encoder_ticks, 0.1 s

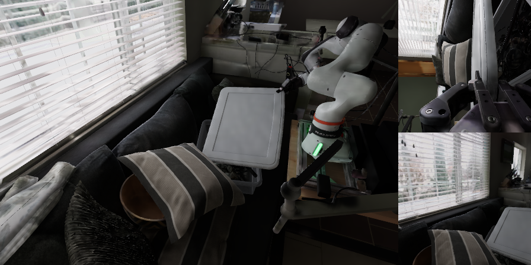R joints -113 53 32 -101 27 92 119, 234 -417 391, 64 71 -27, -9 -28 -95, 15. Camera 219 1042 1080, 29 -75 -59, -93 -36 0
768,2646,2406,901,2359,3100,3400,15

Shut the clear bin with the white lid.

785,2679,2398,918,2331,3109,3371,0
